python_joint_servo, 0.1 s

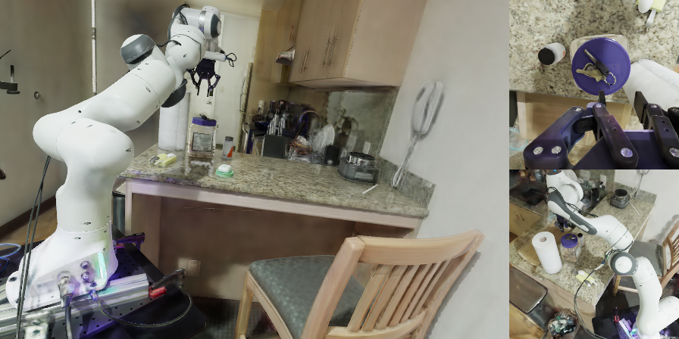R joints 14 52 71 -25 -57 65 -11, 600 362 287, 2 1 -100, -77 64 -1, 37. Camera -200 -662 349, 74 60 -29, 66 -74 16
arm.servo_j([0.246, 0.913, 1.247, -0.434, -0.994, 1.129, -0.194])
arm.gripper.move(0.037)

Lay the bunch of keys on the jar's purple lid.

finish()
